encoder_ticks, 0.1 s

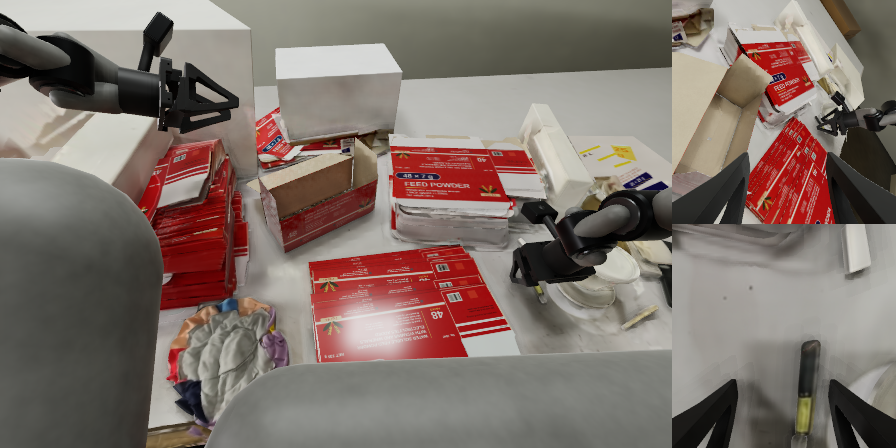R joints -80 56 -114 -88 108 19 10, 401 -326 22, 28 2 -96, 8 -100 1, 57. L joints -24 62 3 -107 88 67 -39, 533 202 297, 31 -88 -35, -56 -47 68, 49. Torso joints 676. Base. Camera 59 61 543, 68 -4 -73, -4 -100 1
1136,2691,746,1052,3278,2259,2160,57,1776,2749,2086,836,3045,2810,1609,49,676,0,0,2048

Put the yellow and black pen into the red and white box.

1143,2687,746,1057,3278,2255,2160,58,1776,2749,2086,836,3045,2810,1609,49,676,0,0,2048
